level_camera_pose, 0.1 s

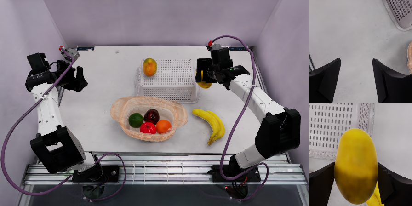R 214 744 596, -16 68 71, 99 12 10, 68. L -338 694 545, 34 59 73, 91 -1 -42, 59. Camera 933, -2 85 52, 100 2 0
R554686399484568571599512510068 L416674386534559573591499458059

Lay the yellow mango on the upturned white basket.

R548684405492568573600509503040 L416674386534559573591500458059
